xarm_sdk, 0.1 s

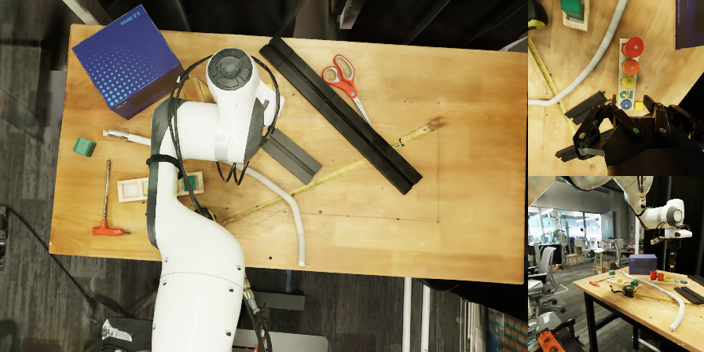R 752 22 91, 3 0 -100, 91 40 3, 59. Camera 547 -51 1023, 6 1 -100, 12 -99 0
arm.set_servo_cartesian([751.9, 21.6, 90.6, 178.2, 0.5, 113.8])
arm.set_gripper_position(606)

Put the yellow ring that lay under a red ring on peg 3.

arm.set_servo_cartesian([704.7, -8.1, 126.3, 180.0, 0.0, 114.6])
arm.set_gripper_position(609)
